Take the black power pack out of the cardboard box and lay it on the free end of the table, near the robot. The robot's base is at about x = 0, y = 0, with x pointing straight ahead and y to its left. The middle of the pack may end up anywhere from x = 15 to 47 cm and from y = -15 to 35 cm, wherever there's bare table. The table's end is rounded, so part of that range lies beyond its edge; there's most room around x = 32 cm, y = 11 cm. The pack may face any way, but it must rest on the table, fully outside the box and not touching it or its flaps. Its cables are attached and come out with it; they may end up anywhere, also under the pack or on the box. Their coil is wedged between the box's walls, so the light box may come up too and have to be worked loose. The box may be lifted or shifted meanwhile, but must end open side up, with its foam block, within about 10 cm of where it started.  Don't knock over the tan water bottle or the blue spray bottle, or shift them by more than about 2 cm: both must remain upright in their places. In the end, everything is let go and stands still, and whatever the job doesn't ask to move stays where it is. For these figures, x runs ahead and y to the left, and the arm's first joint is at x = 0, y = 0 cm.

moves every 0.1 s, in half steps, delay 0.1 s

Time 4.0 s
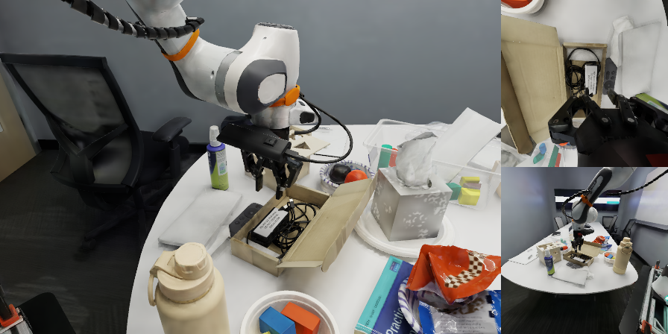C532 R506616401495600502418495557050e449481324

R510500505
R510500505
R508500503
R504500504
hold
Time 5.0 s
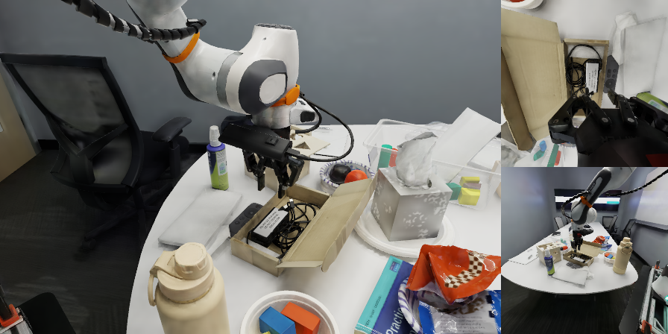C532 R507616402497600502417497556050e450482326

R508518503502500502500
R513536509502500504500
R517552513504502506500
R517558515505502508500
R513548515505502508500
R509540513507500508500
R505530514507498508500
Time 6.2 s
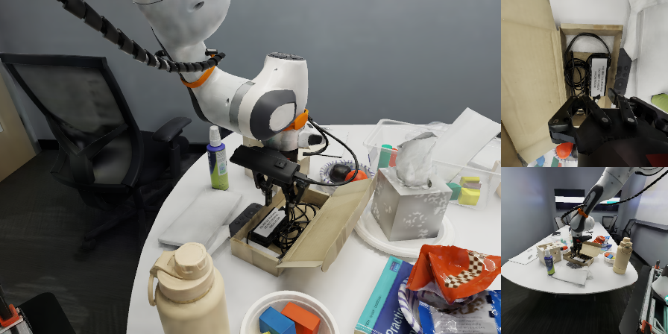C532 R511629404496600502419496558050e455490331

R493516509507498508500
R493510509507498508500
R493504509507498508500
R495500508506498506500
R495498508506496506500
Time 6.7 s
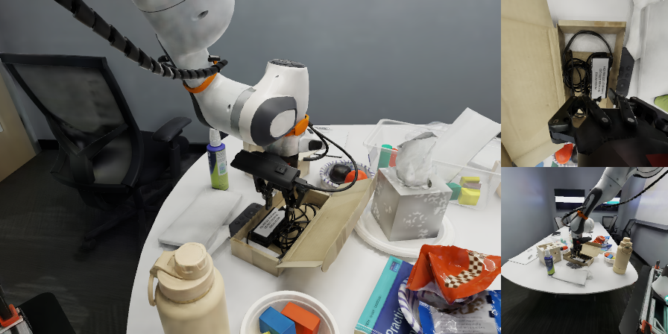C532 R511632404495600502419495558050e457491332

R492498507506496506500
R494498504504498506500
R496498502
hold
hold
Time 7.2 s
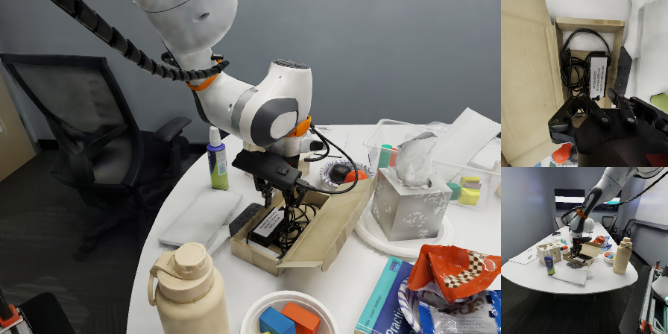C532 R511631405493600505419492557050e457491332

hold
hold
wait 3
R500506498
R500512498
R498516500
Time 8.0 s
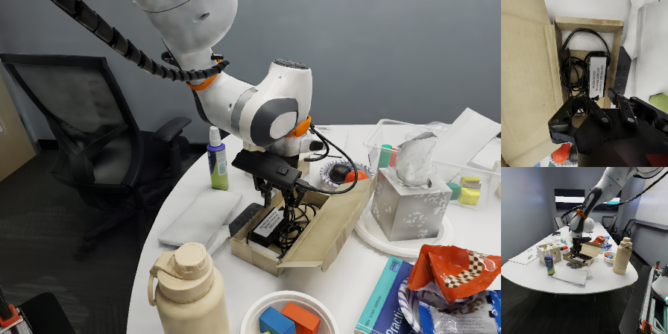C532 R510631405493600505418491557050e458491332

R496518502
R494516506
R495512508
R495510510
R499510508
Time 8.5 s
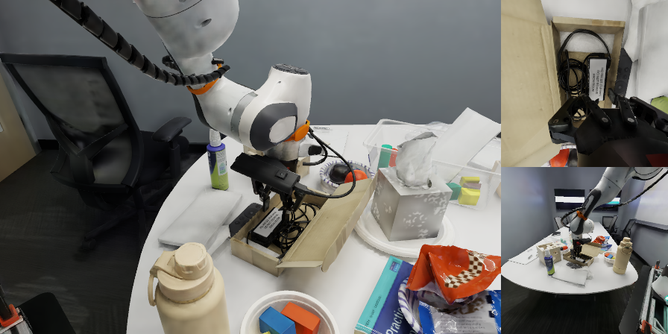C532 R509634405491600504418491557050e458492332

R501514508
R501518508
R499526508
R498532506
R498534504500500496500
R500534504500500494500
R498530500
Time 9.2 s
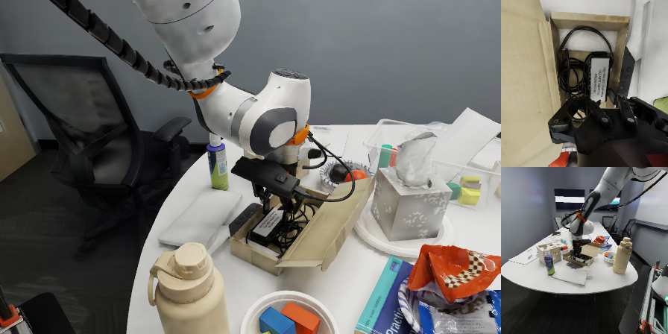C532 R509636405492600504418491557049e459494333

R500532498495500492500
R500536496493500488500
R502538494491500487500
R503538492491500485500
R503538492491502487500
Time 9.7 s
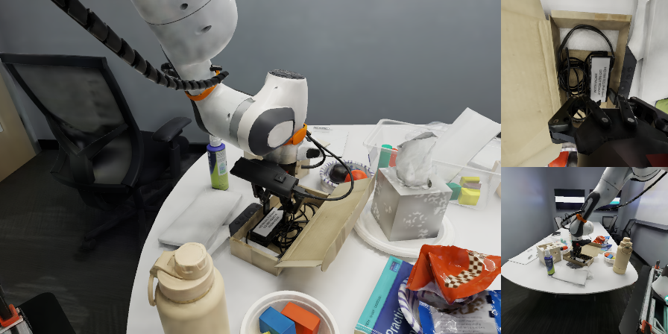C532 R509636405494600503418494557049e458494334

R501536492493502488500
R501536492495502490500
R501536492495500492500
R501534492497500492500
R501534492497500492500
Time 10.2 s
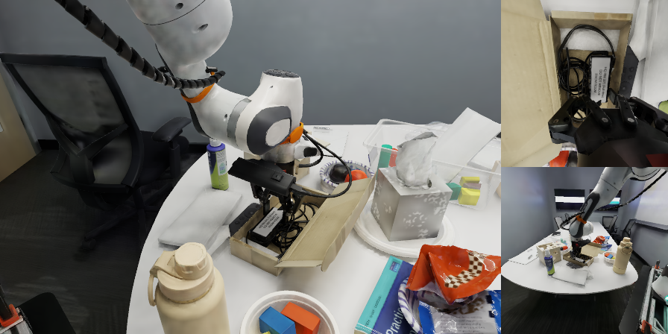C532 R510637405497600501418496557049e456494336

R501534492497500492500
R501534492497500492500
R501534492497500492460
R501534492497502492460
R501534492497502492460
R501534492498502494460
R501534492498502494460
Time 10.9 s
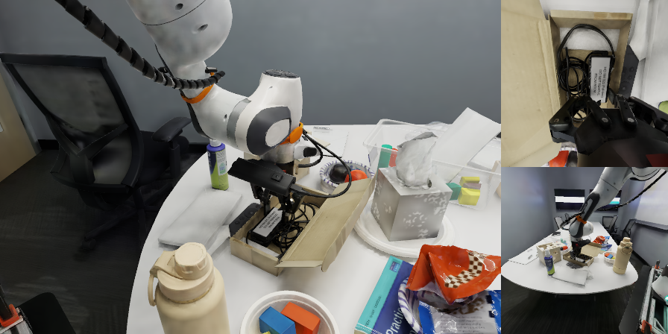C532 R510637405497600501418497557046e456494336

R501534492496502494460
R501534492496502494490
R501534492496502494490
R501534492496502494490
R501534492496502494490
R504534494496506494490
R506534496496512494490
R508532493496518494490
R509532491496522494490
R509524491496518494490
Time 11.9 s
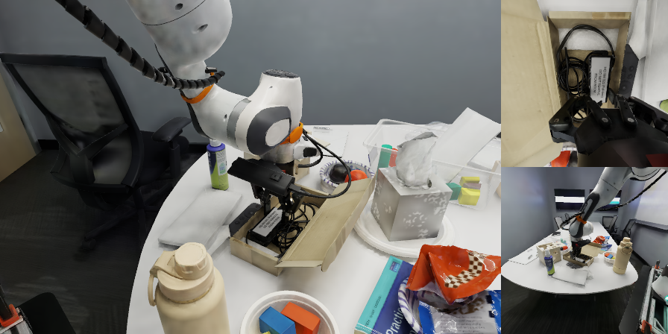C532 R510637406497600501419497559046e456494336

R509518491496516494490
R507506491498512494490
R506496494498510494490
R506494494494508496490
R506492494492508501490
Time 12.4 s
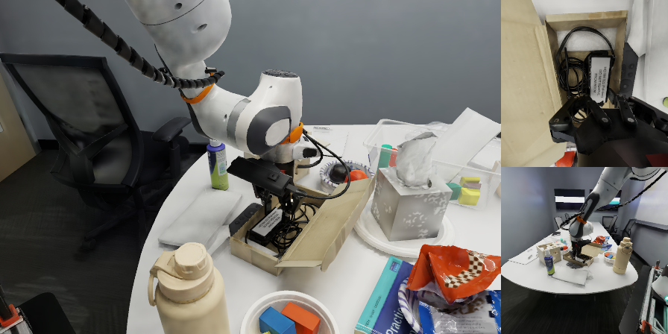C532 R510637405498600501422497563046e456494336

R505490492482506507490
R506486494475506514490
R506484498469504518490
R508484499463504521490
R508488499461504523490
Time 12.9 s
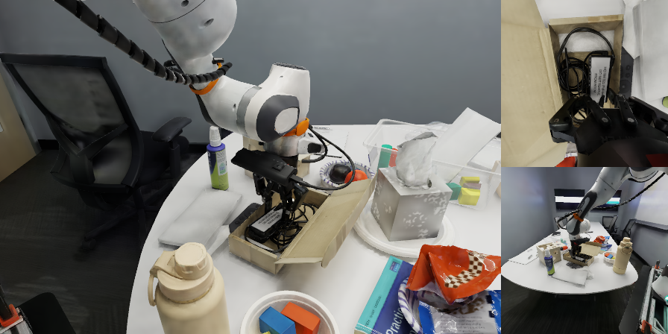C532 R510635405489599491423497564046e457497338

R512492501461504523490
R516494503465504518490
R518498503469504516490
R516496501476504508490
R512492499482504503490
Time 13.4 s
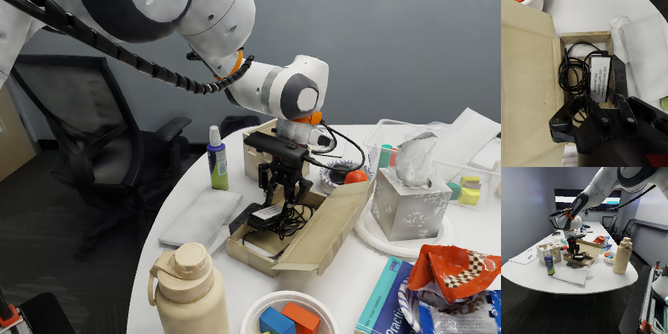C532 R510632405475593474423497564046e461506343

R507474491488504499490
R503454488492504495490
R494432476497504490490
R488412467501504488490
R479404455507504483490
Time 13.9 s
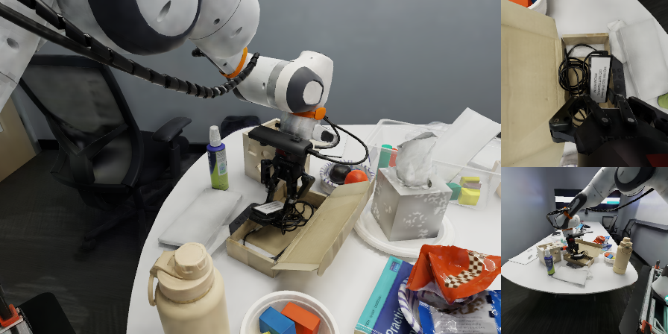C532 R510629406473592472423497564046e461507343

R472408448511504479490
R474432450509504481490
R477456453503504486490
R483474463499502488490
R490486471497502490490
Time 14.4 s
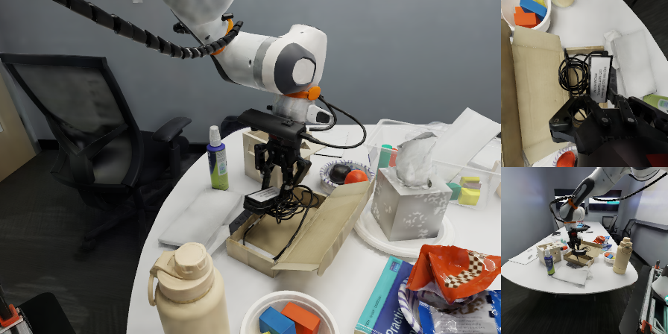C532 R508617403478595479424496565046e456494336

R496490478495502490490
R499490480495502490490
R501488482495502492490
R499488486498502494490
R501492492
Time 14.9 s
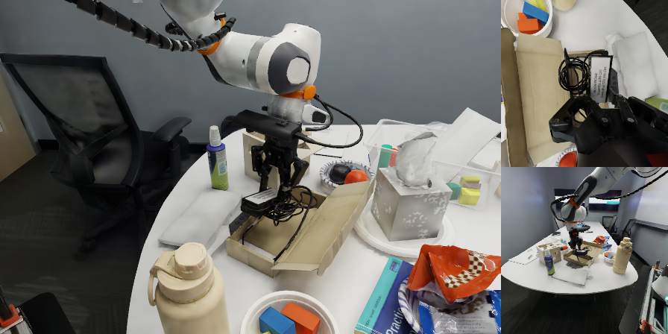C532 R507617401480595478424499565046e454492335

R502496496
hold
R502504502
R502506504
R502504504
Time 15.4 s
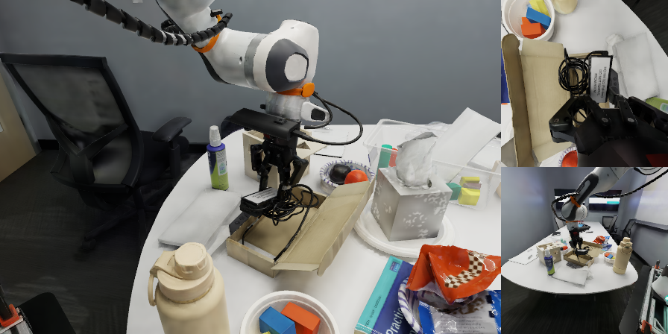C532 R506615399482596478424501565046e453490334

R502504504
R502504504
R502504504
R502504504
R502504504
R502504504
R502504504
R502502504
R502500504
R502500504
R502498504
hold
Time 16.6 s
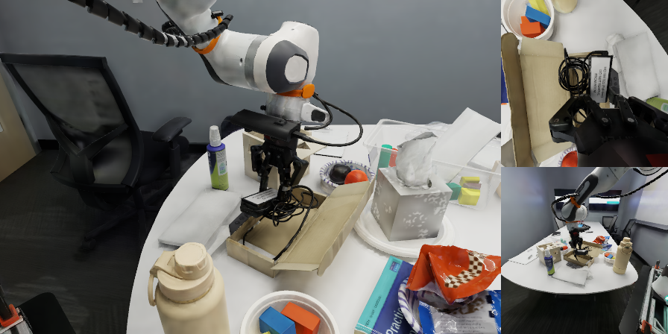C532 R507616399482596478424501565046e453491334

hold
hold
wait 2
R494472494502502498490
R491446493506506496490
R483400487509510491490
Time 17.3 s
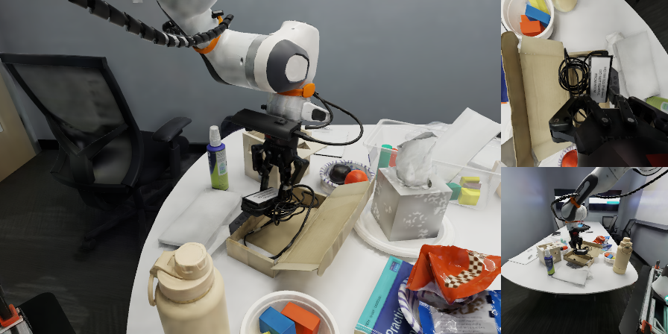C532 R507616400482596478424501565046e454491334

R474364478513514487490
R449350453515516485490
R425352431515516485490
R431398433511512489490
R425438425509510489490
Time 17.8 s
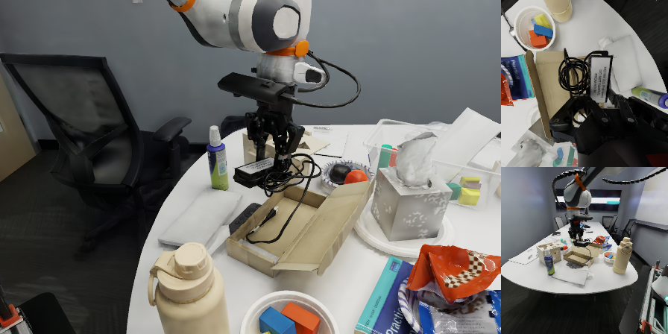C532 R504594399487598486430501571046e445479323

R422474421511510489490
R418490417511510487490
R433494432509508489490
R429494431509508489490
R425494431511508487490
